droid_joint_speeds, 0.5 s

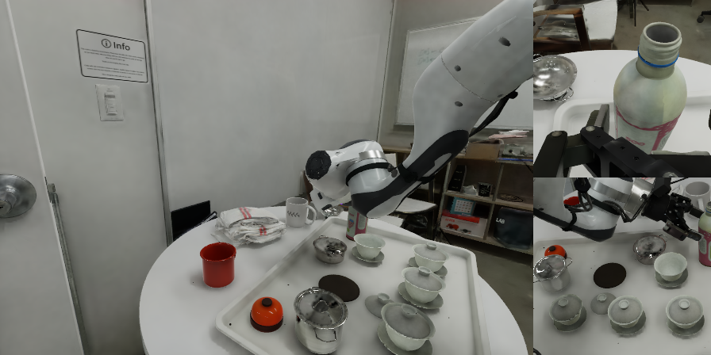R joints 24 68 -35 -79 -33 127 -58, 692 -199 132, -2 -85 -53, -100 2 1, 85. Camera 425 611 435, 61 -75 -26, -77 -64 2

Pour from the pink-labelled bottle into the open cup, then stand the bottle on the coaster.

[-0.07, 0.06, 0.00, 0.04, -0.02, 0.05, -0.02, 0.00]
